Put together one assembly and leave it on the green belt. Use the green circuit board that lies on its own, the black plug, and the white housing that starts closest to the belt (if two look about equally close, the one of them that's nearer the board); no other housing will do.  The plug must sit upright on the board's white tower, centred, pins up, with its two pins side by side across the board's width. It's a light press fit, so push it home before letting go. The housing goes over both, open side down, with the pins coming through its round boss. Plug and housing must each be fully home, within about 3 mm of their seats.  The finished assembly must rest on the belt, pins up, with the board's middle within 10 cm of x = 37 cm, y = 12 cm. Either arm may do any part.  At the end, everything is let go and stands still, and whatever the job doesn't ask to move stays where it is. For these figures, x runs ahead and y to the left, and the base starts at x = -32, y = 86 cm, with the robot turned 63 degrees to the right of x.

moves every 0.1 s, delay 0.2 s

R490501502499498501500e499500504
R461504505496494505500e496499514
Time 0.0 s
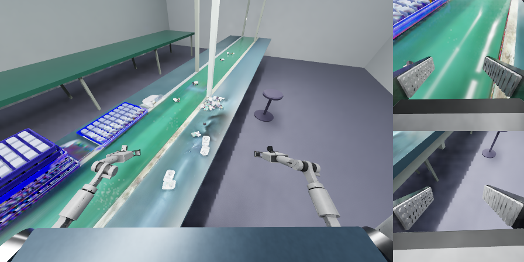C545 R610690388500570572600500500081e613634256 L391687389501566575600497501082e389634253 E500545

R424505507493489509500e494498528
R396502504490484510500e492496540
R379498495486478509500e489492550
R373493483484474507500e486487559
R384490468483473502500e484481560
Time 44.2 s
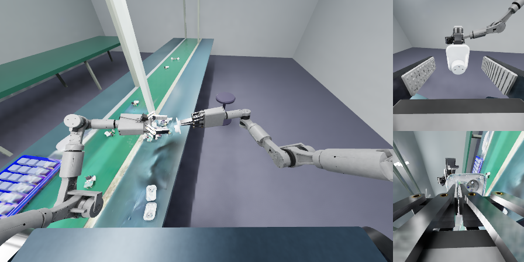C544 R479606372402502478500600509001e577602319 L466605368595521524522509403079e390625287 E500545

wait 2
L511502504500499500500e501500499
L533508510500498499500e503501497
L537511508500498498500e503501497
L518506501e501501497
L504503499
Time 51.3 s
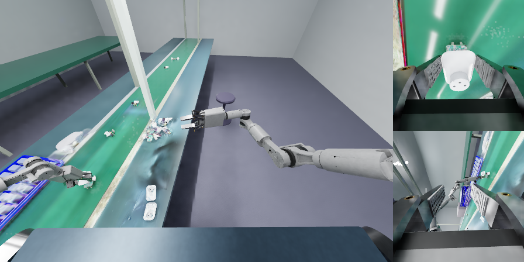C544 R479607371402503478501600510047e577602319 L333691337487597522406495467056e323589252 E500545

hold
hold
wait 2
L500502500
L500504500
L501504500
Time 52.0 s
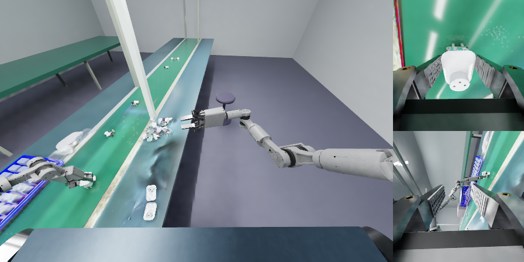C544 R479607371402503478501600510047e577602319 L333693338487597521406495467056e324591253 E500545

L501503500
L500502500
L500502500
L500502500
L500502500
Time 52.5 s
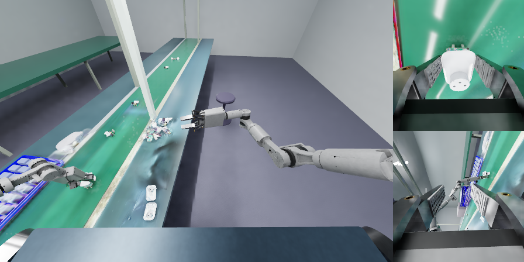C544 R479607371402503478501600510047e577602319 L333695338487597521406495467056e325592253 E500545

L500503500
L500503500
hold
hold
hold
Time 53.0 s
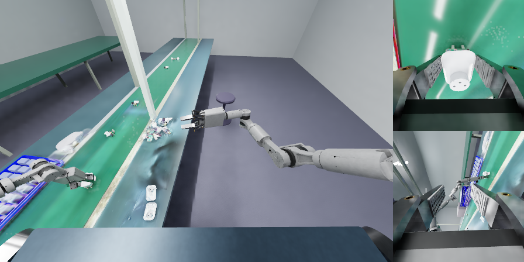C544 R479607371402503478501600510047e577602319 L333696338487597521406495467056e325592253 E500545

hold
L500502500
L500503501500501500500
L501503501
L501503500
L500502500
L500502500
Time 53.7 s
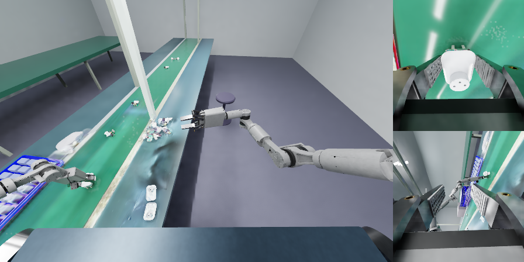C544 R479607371402503478501600510047e577602319 L333697338487597521405495468056e326593253 E500545

hold
L500502500
hold
L500502500
hold
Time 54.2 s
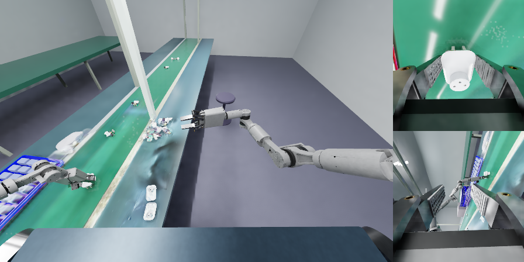C544 R479607371402503478501600510047e577602319 L333698338488597521406495468056e326594253 E500545

hold
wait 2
L500501500499500500500
L500502500497500500500
L500503500496500500500
L500503501496500500500
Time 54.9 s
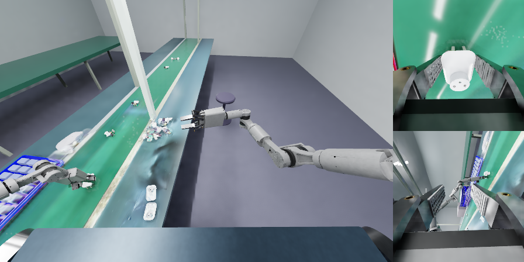C544 R479607371402503478501600510047e577602319 L333699338488597520405495468056e326594254 E500545

L501503501496500500500
L501503501496500500500
hold
hold
hold
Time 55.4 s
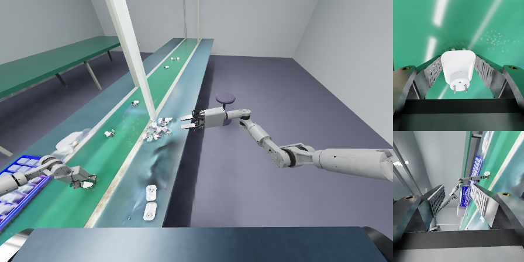C544 R479607371402503478501600510047e577602319 L333701338488598513406492468056e327595260 E500545

hold
L500500499500500500524
L500500499500500500524
L500500500500500500520
L500499500500500500507
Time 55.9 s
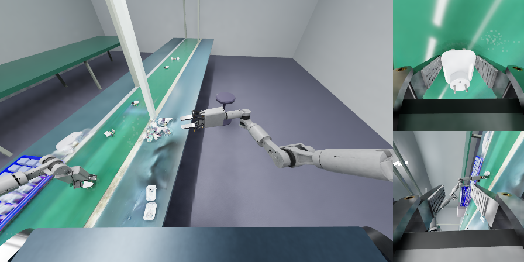C544 R479607371402503478501600510047e577602319 L333701338488598513405492468067e327595260 E500545

L500482500
L499466500
L498459501
L499459501
L499476501
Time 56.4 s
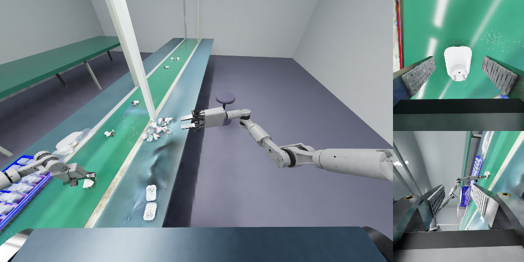C544 R479607371402503478501600510047e577602319 L334692337488598513405492469079e325591260 E500545

L499493501
hold
hold
hold
hold
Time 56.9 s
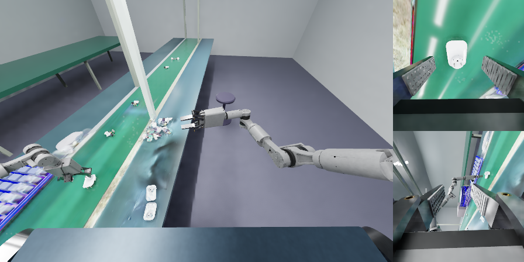C544 R479607371402503478501600510047e577602319 L333683338488598514405492469079e322586259 E500545

hold
hold
hold
hold
hold
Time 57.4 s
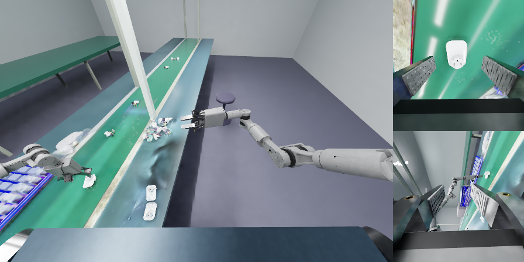C544 R479607371402503478501600510047e577602319 L333683338488598514405492469079e322586259 E500545

hold
hold
hold
hold
hold
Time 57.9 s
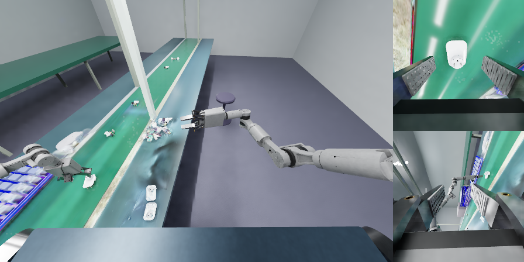C544 R479607371402503478501600510047e577602319 L333683338488598514405492469079e322586259 E500545

done
